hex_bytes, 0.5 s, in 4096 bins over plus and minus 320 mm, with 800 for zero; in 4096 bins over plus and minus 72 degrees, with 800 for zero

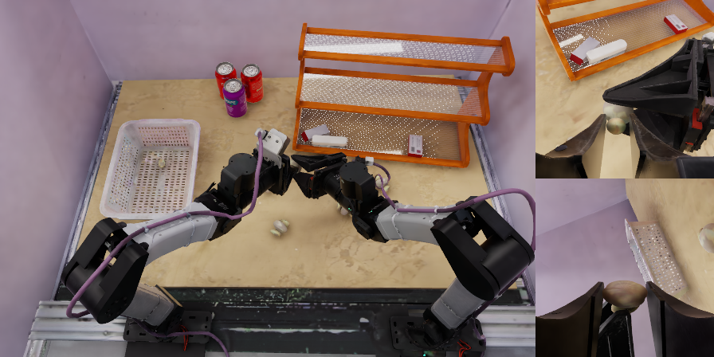R 39 809 512, -52 29 80, -6 93 -37, 42. L 21 790 498, 64 25 73, 77 -12 -63, 24. Camera 963, -4 86 51, 100 4 0

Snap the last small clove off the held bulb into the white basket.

8028028007FC7FB7FEFFF7FC7E77388088087FCFFF
